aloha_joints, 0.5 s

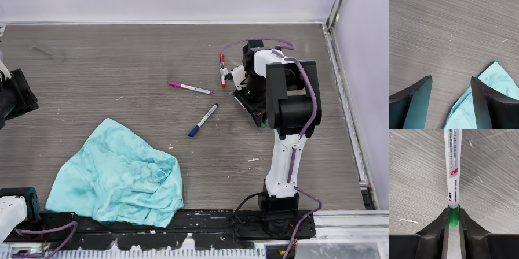R joints 5 103 66 -48 0 -31, 304 -294 43, 9 1 -100, 59 -81 5, 12. L joints 1 41 46 -39 -4 -16, 243 310 223, 83 8 -55, 22 -95 20, 50. Camera -422 -101 1070, 56 -1 -83, -1 -100 0
[0.025, 0.712, 0.808, -0.683, -0.064, -0.280, 0.57, 0.091, 1.802, 1.156, -0.836, 0.003, -0.538, 0.14]

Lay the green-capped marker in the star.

[0.016, 0.707, 0.805, -0.688, -0.080, -0.289, 0.57, 0.093, 1.883, 1.158, -0.831, 0.007, -0.537, 0.00]
